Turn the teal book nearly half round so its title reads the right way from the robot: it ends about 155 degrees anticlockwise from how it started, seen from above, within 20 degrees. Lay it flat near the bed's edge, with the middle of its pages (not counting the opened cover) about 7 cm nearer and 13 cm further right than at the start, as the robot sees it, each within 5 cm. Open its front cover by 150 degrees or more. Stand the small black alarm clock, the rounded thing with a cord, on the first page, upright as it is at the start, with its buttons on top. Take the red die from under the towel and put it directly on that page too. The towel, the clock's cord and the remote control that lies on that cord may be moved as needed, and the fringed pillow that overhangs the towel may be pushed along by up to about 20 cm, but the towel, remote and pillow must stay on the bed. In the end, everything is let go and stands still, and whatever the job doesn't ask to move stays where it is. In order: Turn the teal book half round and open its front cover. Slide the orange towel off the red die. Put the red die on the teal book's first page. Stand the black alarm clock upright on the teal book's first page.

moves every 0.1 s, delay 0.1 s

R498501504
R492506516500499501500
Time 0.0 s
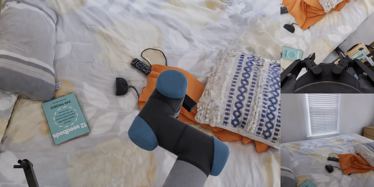C559 R517708334498600499568500427085

R480513535499497502500
R464524556499495503500
R442537575498494504500
R416553590496492505500
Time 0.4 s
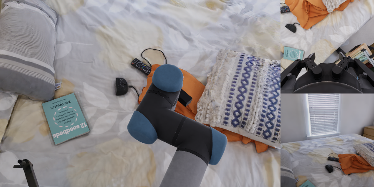C559 R513710342497600498569501428085

R426546572497494504500
R403561574496493505500
R424547551497494503500
R396565553495493504500
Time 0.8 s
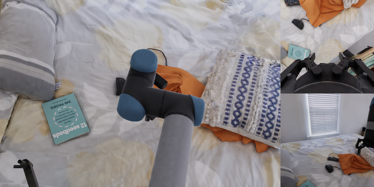C559 R494722361494600495573502432085

R418551537496495502500
R387572536495493503500
R411557524496495502500
R380579518494494502500
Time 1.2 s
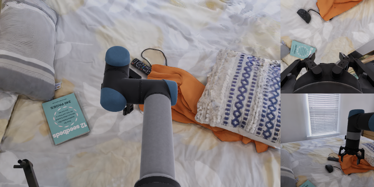C559 R472735371492599492577501436085

R406562510495495501500
R380582500494494501500
R407564496496495500500
R387582484495494500500
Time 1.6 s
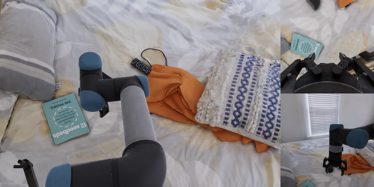C559 R447752374491599487580500439085

R414563484496496500500
R400577471495495500500
R398582461494495499500
R418566466495496499500
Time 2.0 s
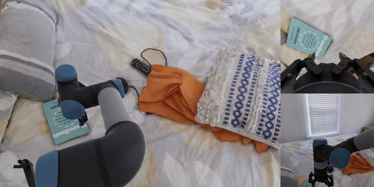C559 R426766372491598484582498442085

R425563463496496499500
R444550469497497499500
R461535477498498499500
R476523484
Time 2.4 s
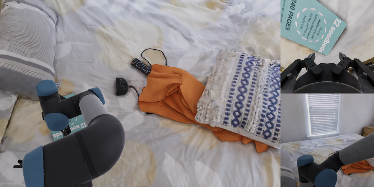C559 R404784362493598480584495446085

R487513491
R494507495
R498504497
R499503498
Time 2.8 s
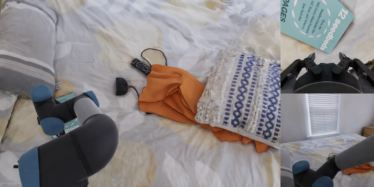C559 R400787360493598479584494446085

R500502498
R500502499
hold
hold
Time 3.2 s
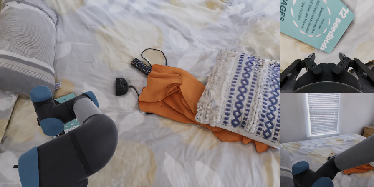C559 R400788359494598479584494446085

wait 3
R500504498500500502500
R500508496
R500513493501501504500
R500516492501501504500
R500518491501502504500
R500518491501502504500
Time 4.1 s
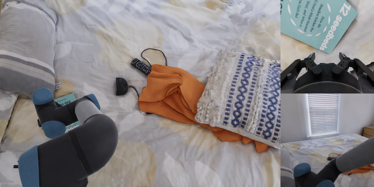C559 R399791358491597480584497446085

R501519492500501503500
R501520493
R502520495
R502521496
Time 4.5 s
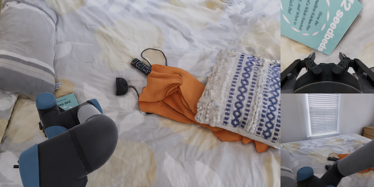C559 R399795356488597480584499445085

R505517499
R508514501
R510508503
R510504504
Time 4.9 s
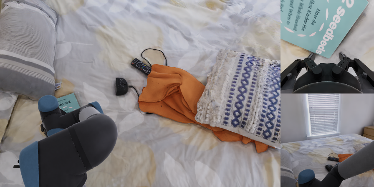C559 R400799356488597480584499445085

R511496504
R510489503
R511484503501499499500
R511479503
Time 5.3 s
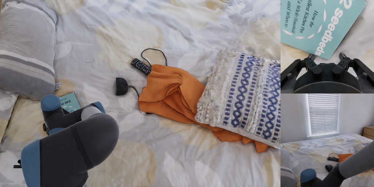C559 R402799357487597480584499445085

R511477503
R510477503
R511477504502497498500
R512477505502496498500
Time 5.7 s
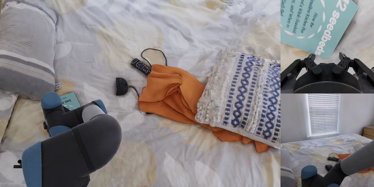C559 R404794357488597480584499446085

R513477506503495497500
R513478506503494497500
R514478507504493497500
R514478508504492497500
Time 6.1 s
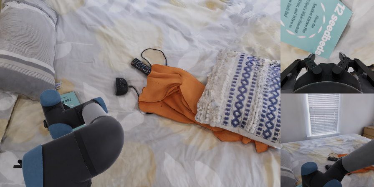C559 R407790358491598482586499449085

R515478509505491497500
R515479509505491497500
R515480510505490497500
R516480510505488497500
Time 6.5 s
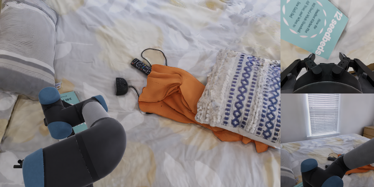C559 R410785360494599485590498456085

R517481510505487497500
R517481510505487497500
R517482511505486498500
R517482511505486498500
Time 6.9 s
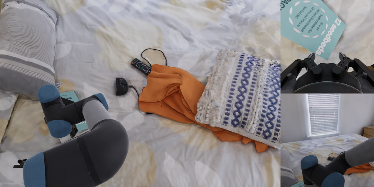C559 R413781362498599488594498465085

R518482512505485498500
R517483512505485498500
R517484512505485498500
R517485513504484498500
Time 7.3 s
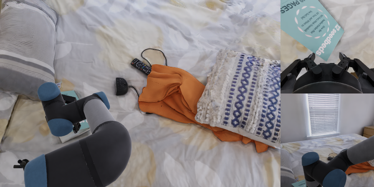C559 R416777365500600492597498477085

R517485513504483498500
R517485514504483498500
R516485515504483498500
R515485516505483497500
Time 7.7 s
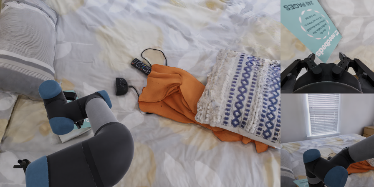C559 R420775368502600495600497491085

R514485518505483497500
R513485519505483498500
R513485520505482498500
R512485520505482498500
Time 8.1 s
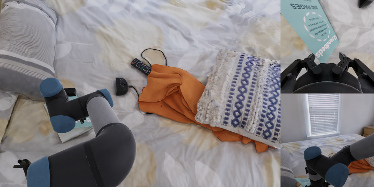C559 R423772371505600499600495505085

R512485521505482498471
R511485521504482498471
R508487517503486498471
R507488517503486498490
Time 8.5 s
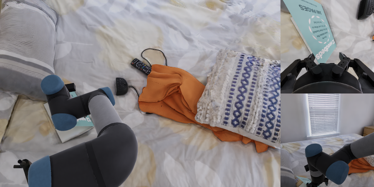C559 R426770376506600503598493520079

R506488516503487498484
R505489515503488498500
R505490515503488498500
R505490514502488498500
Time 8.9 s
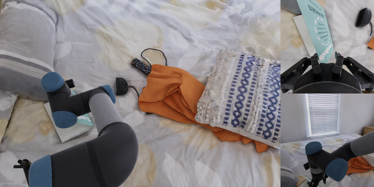C559 R427768379507600506595491530056

R505491513502489498500
R505492512502490498500
R504493511502491499500
R504494511501491499500
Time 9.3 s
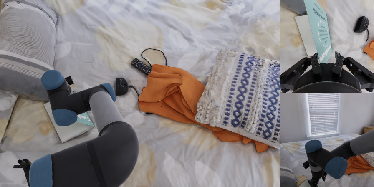C559 R428766382508599508592489539056

R504494510501492499500
R503495509501493499500
R503495508501493499500
R503496508501494499500
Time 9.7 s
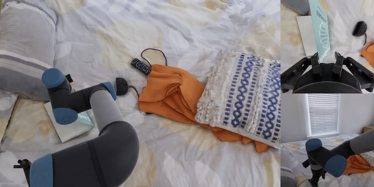C559 R429765384508599509589489545056

R503496507501495499500
R502497505501497499460
R502498504501498499460
R502498503501499499460
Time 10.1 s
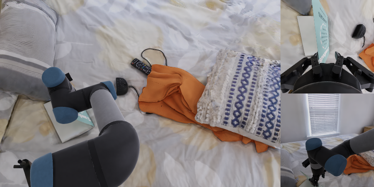C559 R429764385508599510587488549056

R501499502
R501499502500500500460
R501499502500500500470
R500499501500500500483
